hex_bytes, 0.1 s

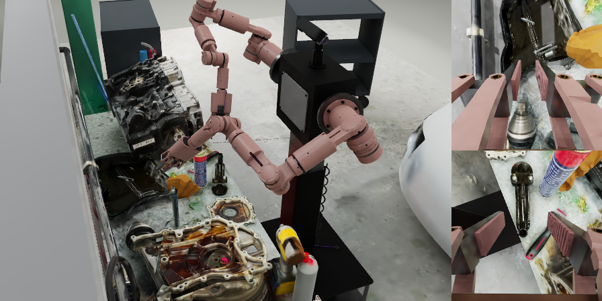R -28 1102 1711, -6 91 -42, -100 -5 3, 56. L -238 1069 1447, -64 73 24, 77 59 24, 19. Camera 1263, 0 56 83, 100 0 0

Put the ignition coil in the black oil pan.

8008008008008008004DF7BF81A7767D18149FFC01
